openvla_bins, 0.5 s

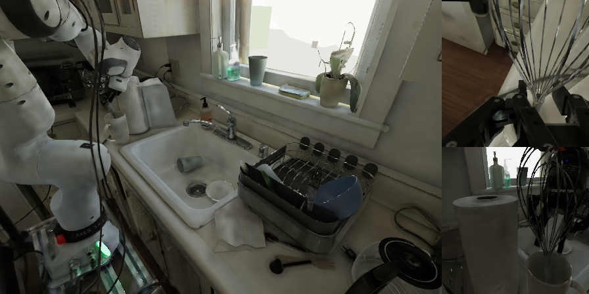R -533 -215 1007, -60 49 63, 41 -48 77, 31. Camera 577, -1 -84 -54

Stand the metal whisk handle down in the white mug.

130 143 137 128 128 128 0
